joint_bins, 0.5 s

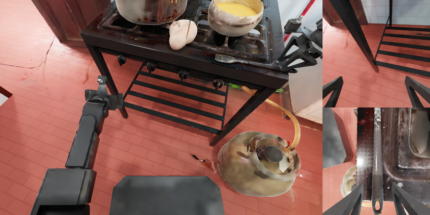R joints -66 55 65 -61 -71 72 65, 588 -376 27, 8 33 -94, 96 -27 -1, 45. L joints 5 -9 -1 85 -1 -1 -33, 599 270 -165, 83 8 -55, -2 -98 -18, 99. Torso joints 120. Base. Camera 216 28 360, 51 0 -86, 0 -100 0

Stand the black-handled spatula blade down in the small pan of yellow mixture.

135 126 122 131 141 130 119 117 128 128 128 128 128 128 128 252 128 128 128 128
